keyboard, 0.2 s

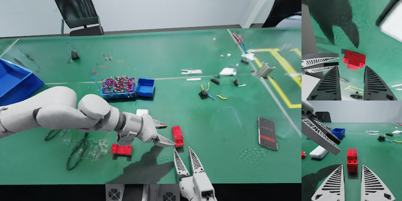R 112 571 90, -11 50 86, 99 0 12, 53. L 50 526 152, 67 74 4, -28 20 94, 79. Camera 630, -4 85 53, 100 5 0

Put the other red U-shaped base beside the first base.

L> a21 s5 k5 q4 j4 z2
